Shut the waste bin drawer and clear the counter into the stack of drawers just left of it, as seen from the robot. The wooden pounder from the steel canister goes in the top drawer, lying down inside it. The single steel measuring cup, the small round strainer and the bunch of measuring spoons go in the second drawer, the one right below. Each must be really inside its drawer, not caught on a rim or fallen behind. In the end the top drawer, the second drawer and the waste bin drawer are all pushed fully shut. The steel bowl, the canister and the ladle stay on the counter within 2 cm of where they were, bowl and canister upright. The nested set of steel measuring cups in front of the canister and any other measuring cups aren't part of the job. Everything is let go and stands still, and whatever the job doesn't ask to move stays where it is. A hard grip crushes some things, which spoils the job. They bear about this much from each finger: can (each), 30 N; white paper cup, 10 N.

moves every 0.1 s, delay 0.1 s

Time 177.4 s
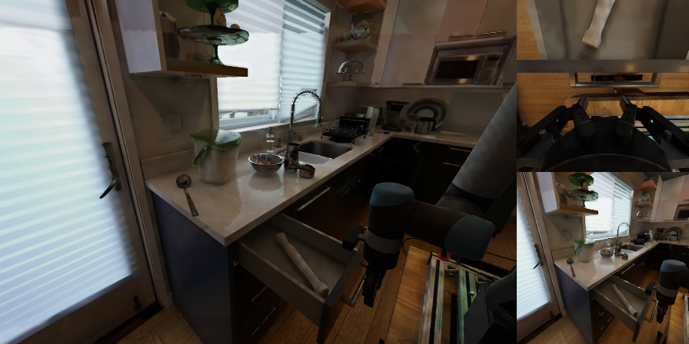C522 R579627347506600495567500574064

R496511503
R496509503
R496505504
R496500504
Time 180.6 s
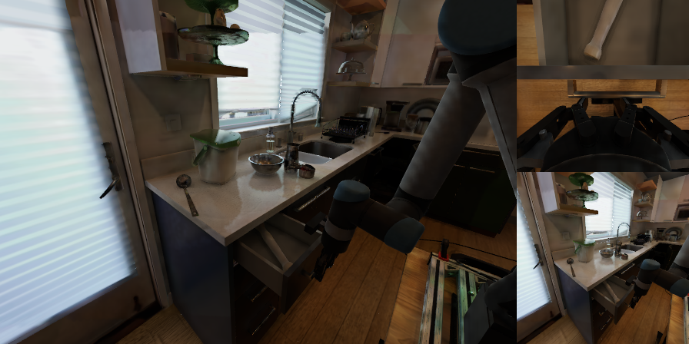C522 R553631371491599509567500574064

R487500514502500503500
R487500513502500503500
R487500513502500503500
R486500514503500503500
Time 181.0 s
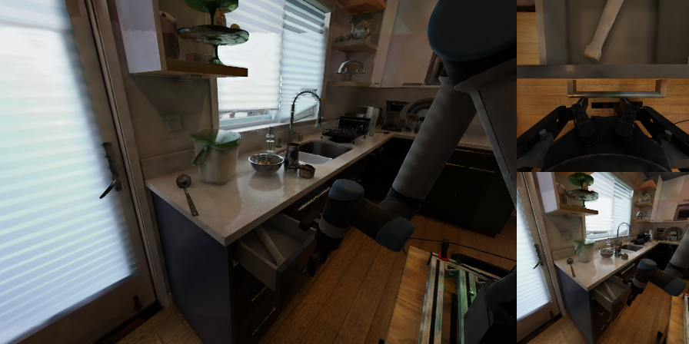C522 R549631375488599511567500574064

R486500514503500503500
R486500514503500503500
R487500513503500502500
R486500513502500502500
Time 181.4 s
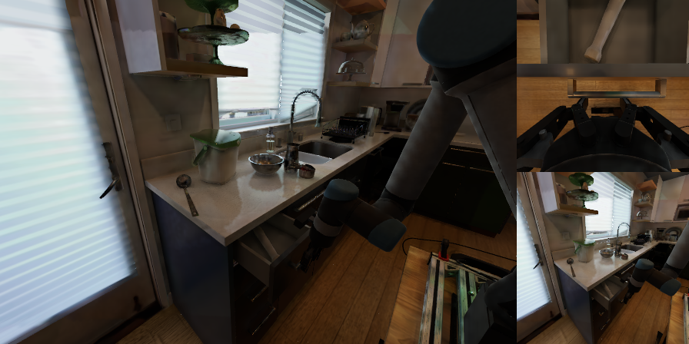C522 R544632379485598514567500574064

R486500513502500503500
R486500514502500503500
R487500514503500503500
R487499514503500502500
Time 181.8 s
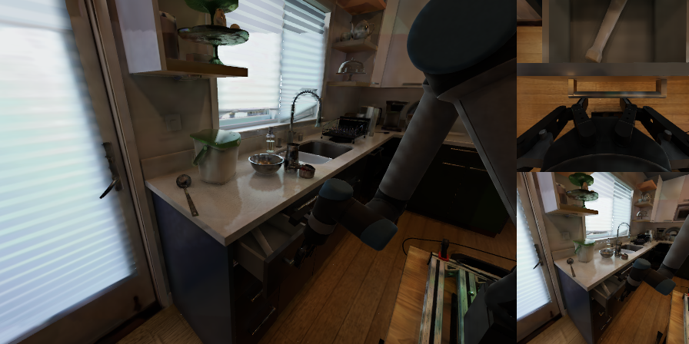C522 R539632383482597516567500574064

R487499513503500503500
R486500513503500503500
R486500514503500503500
R486500514503500502500
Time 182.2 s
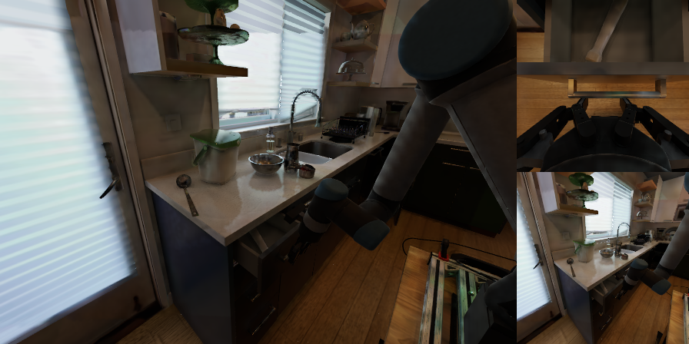C522 R535632387479596519567500574064

R487499514502500502500
R487499513502500503500
R487499513502500503500
R487500514503501503500
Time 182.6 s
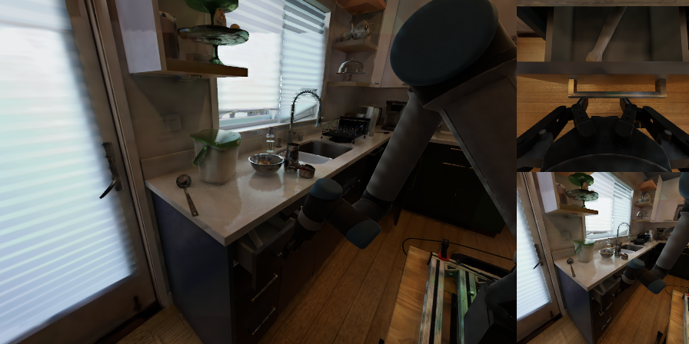C522 R530632391476595521567501574064

R486500515503501502500
R487500514503500503500
R486499514503500503500
R487499513503500503500
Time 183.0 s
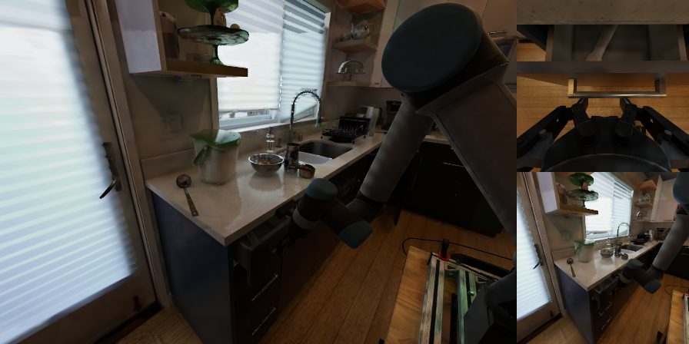C522 R526632395473593524567500574064

R487499514503500502500
R487499513502500502500
R486500514502500503500
R486500514503500503500
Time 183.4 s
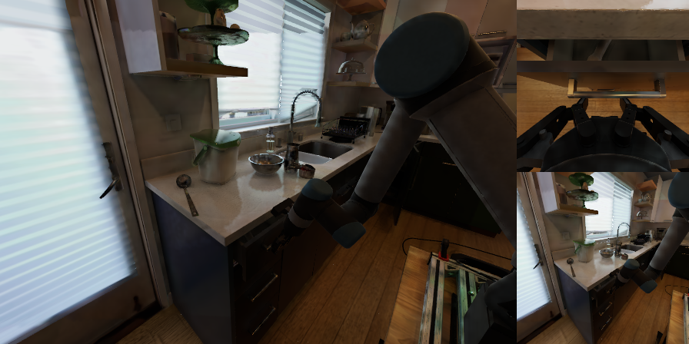C522 R522632399471592526567500574064

R486500514503500503500
R487499514503500502500
R487499513502500502500
R487499513503500503500
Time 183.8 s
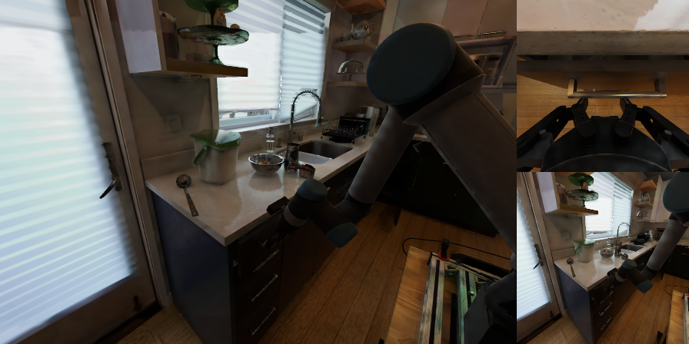C522 R517632404468590529567500574064

R487499513503500503500
R487499513502500502500
R488499512
R491499510
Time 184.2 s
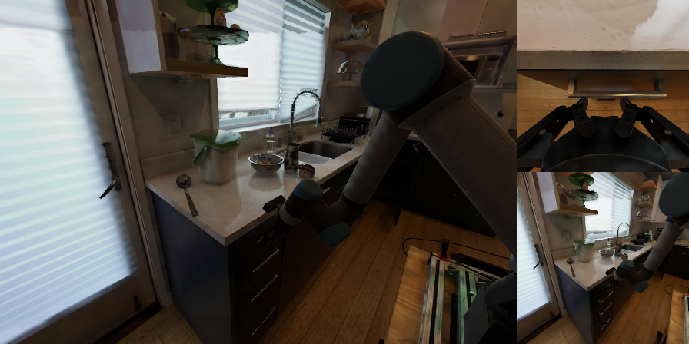C522 R513633408466589531567500574064

R493499508
R494499506
R494499505
R495499505
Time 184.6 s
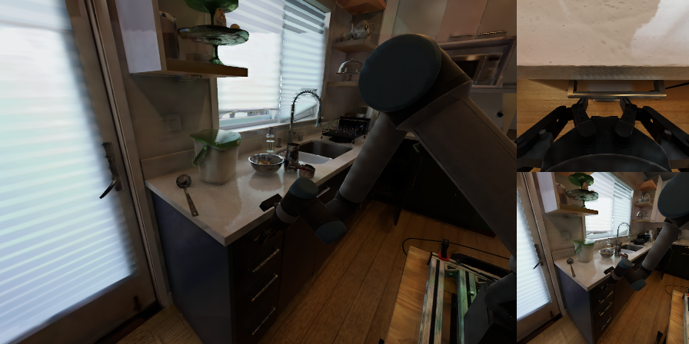C522 R511632409466589531567500574064

R496499505
R509485492
R522469480
R531455472
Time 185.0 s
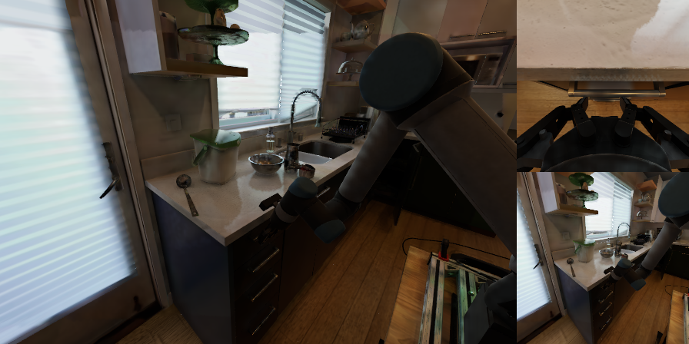C522 R514628406466589530567500574064

R530452474
R528450476
R527448477
R517466487
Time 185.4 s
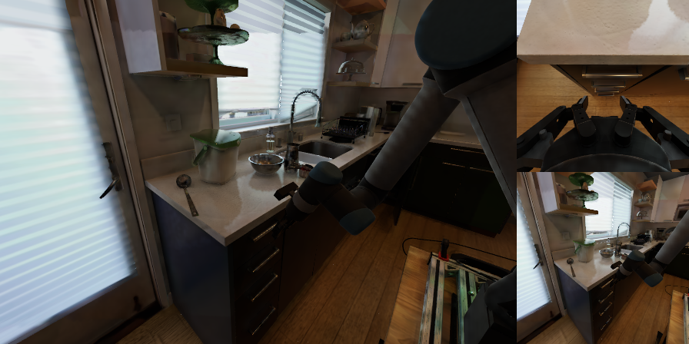C522 R524611397466589531567500574064

R507484495
R500499502
hold
hold
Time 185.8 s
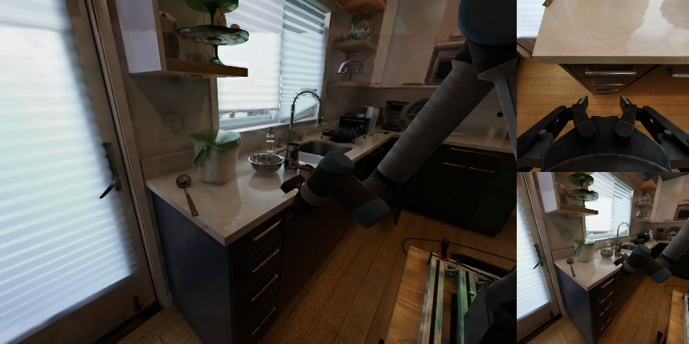C522 R526608395466589531567500574064

hold
hold
hold
hold
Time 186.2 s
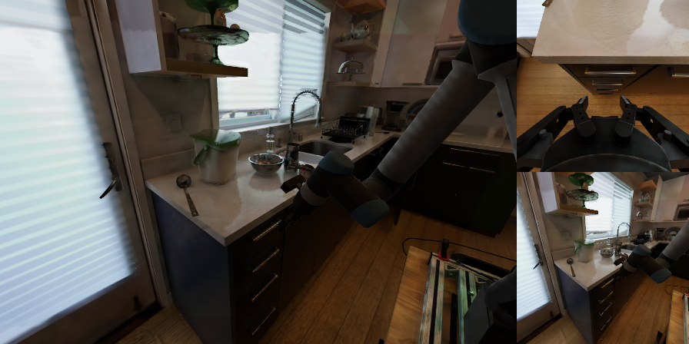C522 R526607395466589531567500574064

hold
hold
hold
hold
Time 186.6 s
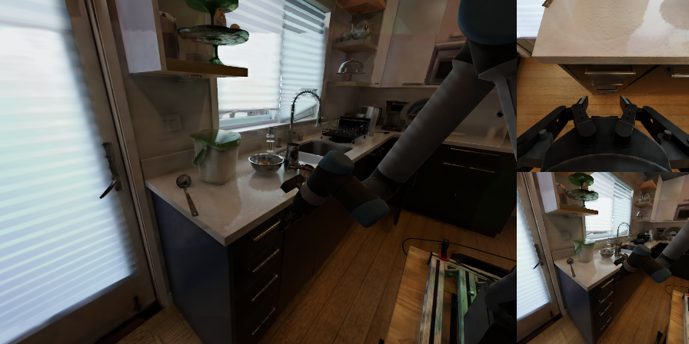C522 R526607395466589531567500574064

hold
hold
hold
hold
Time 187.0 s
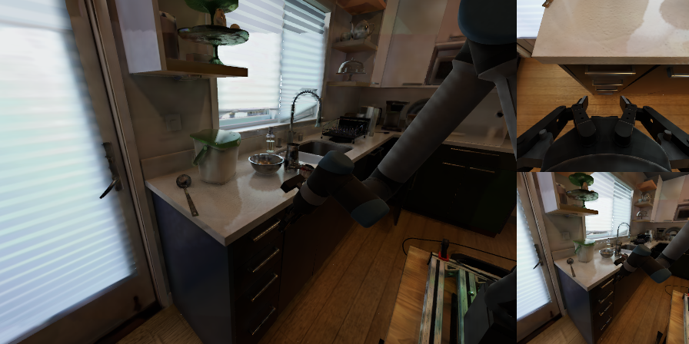C522 R526607395466589531567500574064

done
